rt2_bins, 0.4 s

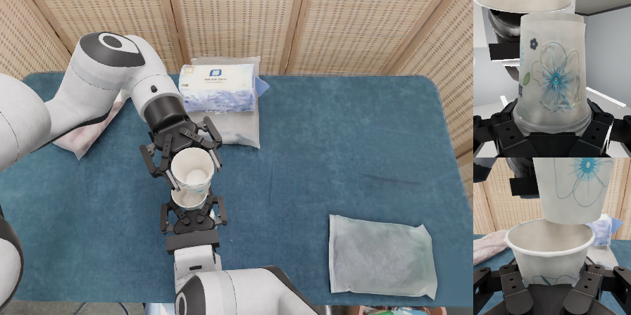R 428 80 203, 95 20 -23, 20 -98 -3, 57. L 412 50 354, -86 -51 6, 51 -86 -1, 70. Camera 245 -20 862, 37 0 -93, 5 -100 1

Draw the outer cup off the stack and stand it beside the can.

0 112 164 117 126 128 124 83 128 128 128 128 128 128 46
